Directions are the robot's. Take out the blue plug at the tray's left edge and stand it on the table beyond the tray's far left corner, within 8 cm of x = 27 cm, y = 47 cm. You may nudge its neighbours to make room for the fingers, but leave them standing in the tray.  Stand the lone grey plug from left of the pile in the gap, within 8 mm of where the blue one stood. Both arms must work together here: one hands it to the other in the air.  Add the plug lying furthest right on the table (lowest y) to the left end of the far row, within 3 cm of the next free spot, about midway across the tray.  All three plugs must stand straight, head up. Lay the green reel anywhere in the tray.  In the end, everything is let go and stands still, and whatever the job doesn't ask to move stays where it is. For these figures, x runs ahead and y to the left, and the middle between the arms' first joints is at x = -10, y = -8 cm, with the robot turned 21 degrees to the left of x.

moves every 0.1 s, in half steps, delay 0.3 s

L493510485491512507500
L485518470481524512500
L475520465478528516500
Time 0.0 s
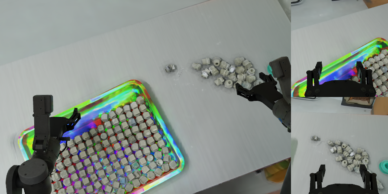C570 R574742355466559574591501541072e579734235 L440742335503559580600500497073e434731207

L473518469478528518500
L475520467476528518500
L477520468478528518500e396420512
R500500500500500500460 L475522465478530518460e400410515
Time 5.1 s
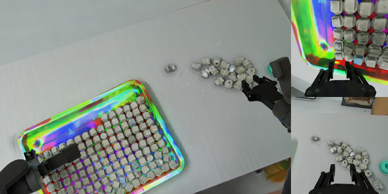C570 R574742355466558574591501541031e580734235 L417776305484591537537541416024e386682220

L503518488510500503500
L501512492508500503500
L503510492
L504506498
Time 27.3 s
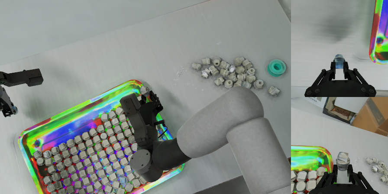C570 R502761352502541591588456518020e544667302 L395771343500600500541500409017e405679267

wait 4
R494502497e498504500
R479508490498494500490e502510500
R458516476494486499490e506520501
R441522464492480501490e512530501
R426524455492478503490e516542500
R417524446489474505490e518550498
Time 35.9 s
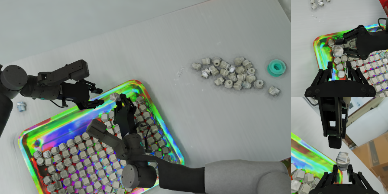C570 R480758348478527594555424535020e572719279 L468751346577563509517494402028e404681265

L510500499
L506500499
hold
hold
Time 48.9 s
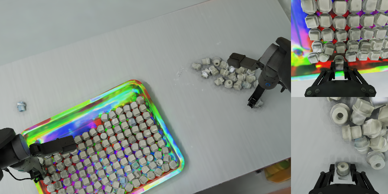C570 R592788354503600491565505576033e603678295 L420779297501600499540499408017e386671237

R498502500 L500510502
L500510502
L500508502
L498508500
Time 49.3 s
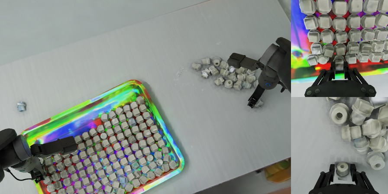C570 R592788354503600491565505576033e603678295 L420781297501600499540499408017e386672237

R500502502 L498508500
L500510500
R500502500 L502510502
L502508500
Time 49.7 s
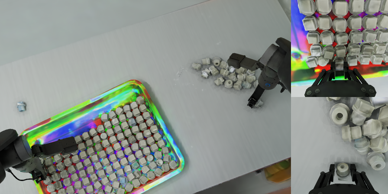C570 R592788354503600491565505576033e603678295 L420782297501600499540499408017e387672238

R500502500 L500506500
hold
R500502500500500500466 L500500502502498502514
R500502500500500502466 L500500502502498502505
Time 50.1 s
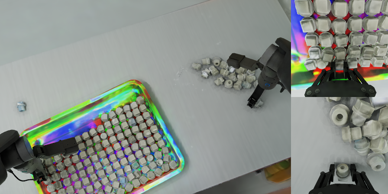C570 R591789354503600492565505576033e603679295 L421784297501600499540499408017e387673239

R500500500500500502477
R500500500500500500477
R500500498500500500478
hold
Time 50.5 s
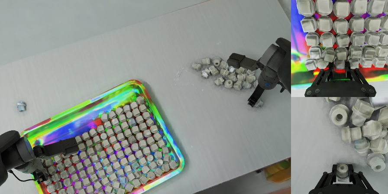C570 R591789354502600492565505576023e602679295 L420784297500600500541500409023e387673239

hold
hold
hold
hold
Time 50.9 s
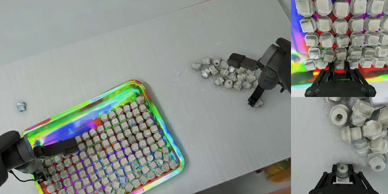C570 R591789354502600492565505576023e603679295 L421784297500600500541500409022e387673239

hold
L500490500
L500480500
L498460502
L496446504
L493440513
L490440519
L485450535504494500500
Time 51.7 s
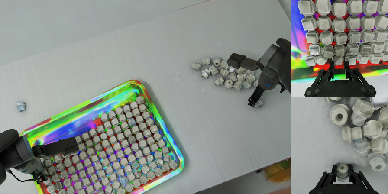C570 R591789354502600492565505576023e603679295 L421779296500600499541499409021e386672237

L480462546504486502500
L475478554506474503500
L474490558508468503500
L471498555508466503500
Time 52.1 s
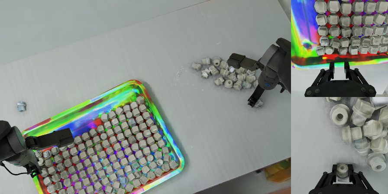C570 R591789354502600492565505576023e603679295 L419769300500600500544500410021e386669236

L475500554508464503500
L473500554508464505500
L475500554506466505500
L475502554506466503505
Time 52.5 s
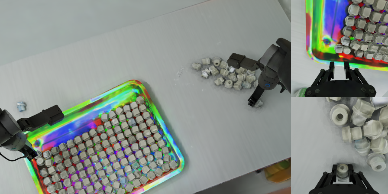C570 R591789354502600492565505576023e603679295 L414767312498600505563505423021e387670240

L475502554508464503505
L475502554508464503505
L477502554508466503500
L471498555508466505500
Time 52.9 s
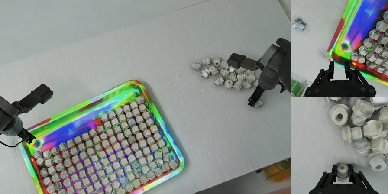C570 R591789354502600492565505576023e603679295 L409767323493599509580510442024e390674246

L466494557508464505500
L468496557508464505500
L471496555508466505500
L473498556508466505500
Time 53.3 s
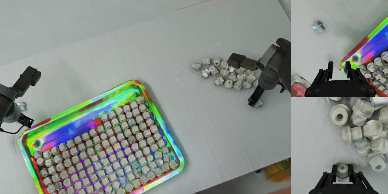C570 R591789354502600492565505576023e603679295 L405768333490599511593514465027e394676253

L473500554508464505500
L477512552508464503500e540504546
L477520550508466503500e545500551
L472524538505470507500
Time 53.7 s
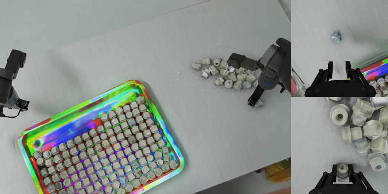C570 R591789354502600492565505576023e603679295 L399767345483598513598519490027e400678261

L484530525506476503500
L489534511504480502500
L491520505502488502500
L498516502
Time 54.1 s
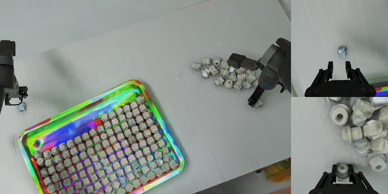C570 R591789354502600492565505576023e603679295 L395770353479597513597520512027e407680269

L498516502
L498518500e509494511
L498518500e509492511
L492510503
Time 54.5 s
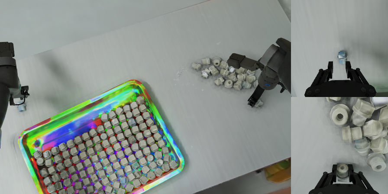C570 R591789354502600492565505576023e603679295 L394776355477596513596520520027e411683271

L493510505
L496512504
L496510500
L498504500
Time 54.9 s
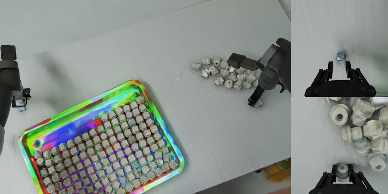C570 R591789354502600492565505576023e603679295 L394779354477596513596520520027e413683273

hold
hold
hold
hold
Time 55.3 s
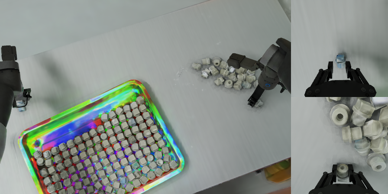C570 R591789354502600492565505576023e603679295 L394781355477596513596520521027e414684273

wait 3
L498506502504498496500
L496510504509496493500
L492514499509494491500
L496510498507496495500
L498510498506496497500
L500512500507496495500
L498516498507496493500
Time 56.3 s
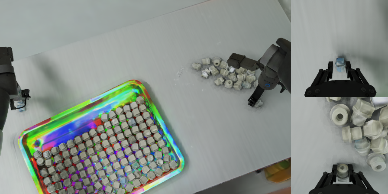C570 R591789354502600492565505576023e603679295 L393783356480596518596515524027e412684271

L498510498505496494500
L496510496
L500512500
L500516500
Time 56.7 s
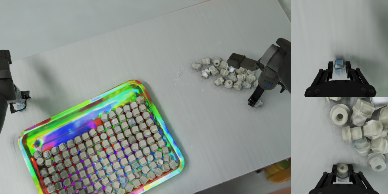C570 R591789354502600492565505576023e603679295 L393785356483596522596511527027e410686270

L502512500
L500508498
L500506498
L500508498
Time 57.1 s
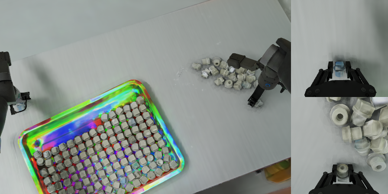C570 R591789354502600492565505576023e603679295 L393787356484596522596510528027e411687270

L500508500
L500506500
hold
L500502498500500500473
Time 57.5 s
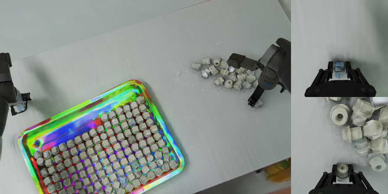C570 R591789354502600492565505576023e603679295 L393789356484596522596510528027e412687270

L500500500500502500473
L500500498500500500484
L498500498500500500484
L498500500500500500484
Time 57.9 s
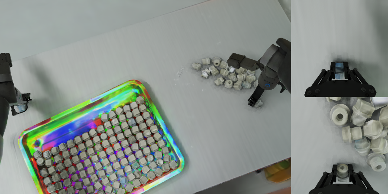C570 R591789354502600492565505576023e603679295 L393789356484596522596510528017e412688270

hold
hold
hold
hold
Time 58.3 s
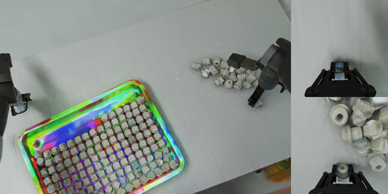C570 R591789354502600492565505576023e603679295 L393789356484596522596510528017e412688270

L502492500
L502482500
L500478500500514500490
L498480502502528500490
L498484498500534500490
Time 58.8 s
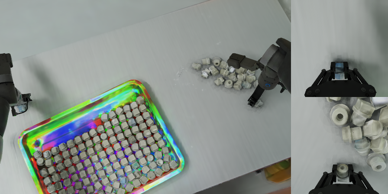C570 R591789354502600492565505576023e603679295 L394789355484596522596510527017e411687270

L496486496500536500490
L498486496502536500490
L499488494502534502490
L501490494500534500490
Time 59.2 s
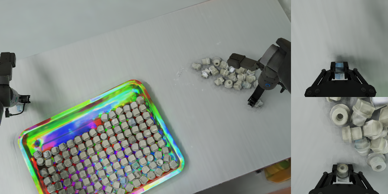C570 R591789354502600492565505576023e603679295 L394786355489596525599510507017e407683268

L501492494500536500490
L497492492500536502490
L499494492500536500490
L501494492502536500490
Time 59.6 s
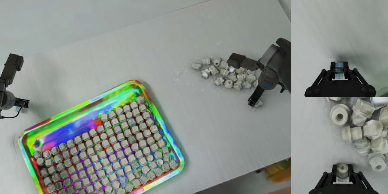C570 R591789354502600492565505576023e603679295 L396785353496596527598509480017e404679266

L497496492502534502490
L499496490500534500490
L501496492500536500490
L499494494500536500490
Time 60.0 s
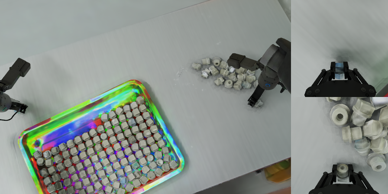C570 R591789354502600492565505576023e603679295 L396784351503596528589510455017e403677266

L501496494500536500490e498506498
L501496494502536502490e500508498
L505500492502534498490
L499502490500534500490
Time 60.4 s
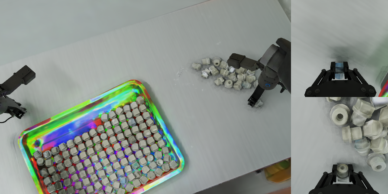C570 R591789354502600492565505576023e603679295 L397784349511596525573509432017e403676266

L499504492500534500490
L503516490500528500490
L499526490500522502490
L501524492498512502490
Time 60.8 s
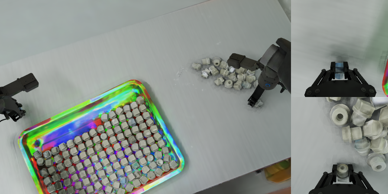C570 R591789354502600492565505576023e603679295 L398784347517596522552510415017e404677266

L498516496
L500510500
L500508500
L502504502
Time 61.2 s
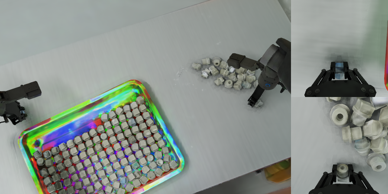C570 R591789354502600492565505576023e603679295 L399788346519596519541510409017e406680268

hold
L502500502502500498517
L502500500502500498517
L500500500500500498514
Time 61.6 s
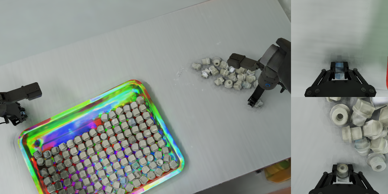C570 R591789354502600492565505576023e603679295 L398789346519596519541510409017e407682268

hold
hold
hold
hold
